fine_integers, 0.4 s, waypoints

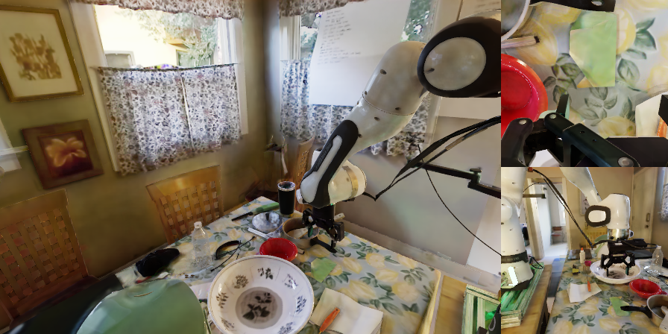R 478 -131 146, 1 -1 -100, -99 11 -1, 88. Camera 173 555 721, 62 -69 -36, -76 -65 -6
47800,-13141,14557,20966,-23371,161,8796

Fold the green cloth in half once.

done
